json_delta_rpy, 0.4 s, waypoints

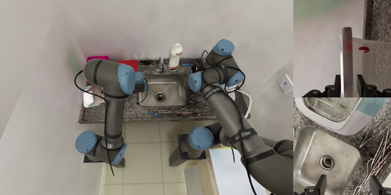R 340 -332 263, 15 7 -99, -89 -41 -17, 69. L 382 290 83, -11 99 -5, 0 -5 -100, 28. Camera -193 -25 1017, 49 0 -87, -3 -100 -2

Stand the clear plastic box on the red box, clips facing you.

{"right": {"position": {"x": 0.1, "y": -0.1, "z": 0.1}, "grip": 0.77}, "left": {"position": {"x": 0.5, "y": 0.0, "z": 18.4}, "rotation": {"roll": 0.0, "pitch": -0.3, "yaw": 0.4}, "grip": 0.00}}
